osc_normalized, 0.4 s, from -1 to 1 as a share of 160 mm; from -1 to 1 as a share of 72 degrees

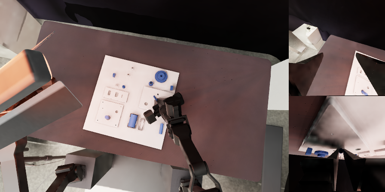R 371 -72 34, 54 43 -72, -62 78 1, 9. L 350 363 302, 74 23 -63, 31 -95 2, 86. Camera 221 -38 965, 17 3 -98, 13 -99 -1

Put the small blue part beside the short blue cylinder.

[-0.010, 0.030, 0.154, -0.027, -0.015, 0.036, 0.94, 0.000, 0.000, 0.000, 0.000, 0.000, 0.000, -1.00]
